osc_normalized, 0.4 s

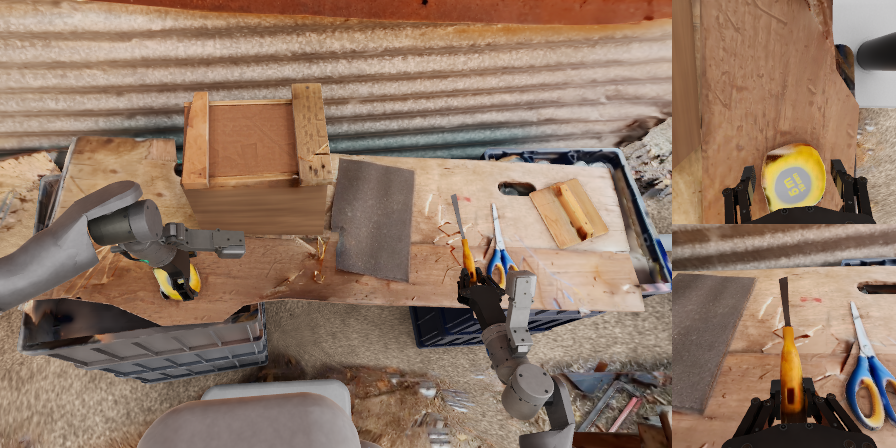R 359 -396 75, 90 1 -43, 1 -100 1, 20. L 374 153 59, 1 -18 -98, -100 -9 0, 72. Camera 118 -10 889, 39 -13 -91, -6 -99 12

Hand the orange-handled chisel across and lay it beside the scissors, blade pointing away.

[0.038, -0.002, -0.271, -0.017, 0.006, -0.044, 1.00, -0.005, -0.002, 0.000, 0.000, 0.001, 0.000, -1.00]
